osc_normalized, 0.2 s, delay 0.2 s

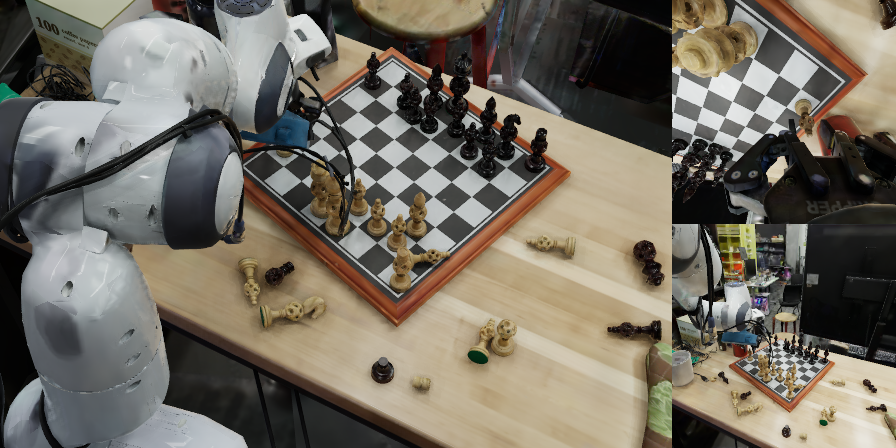R 566 159 79, 26 6 -96, -26 97 -1, 38. Camera -239 -382 1156, 51 29 -81, 48 -88 -1

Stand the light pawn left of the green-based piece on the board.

[-0.277, -0.034, 0.073, -0.051, 0.126, 0.095, 0.14]
